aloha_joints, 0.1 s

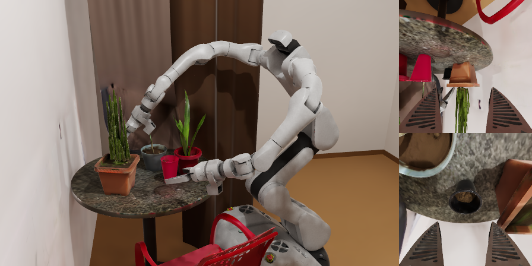R joints 54 -8 -153 -54 0 9 36, 781 -239 161, 54 -24 -81, 41 91 0, 111. L joints -32 68 132 -77 98 32 35, 616 220 171, 55 -75 -36, 80 59 0, 112. Camera 1030 1619 895, -33 -88 -34, -94 35 0
[-0.562, 1.179, 2.300, -1.344, 1.708, 0.560, 0.615, 0.93, 0.937, -0.136, -2.669, -0.948, 0.005, 0.155, 0.627, 0.92]

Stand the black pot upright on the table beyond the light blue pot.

done
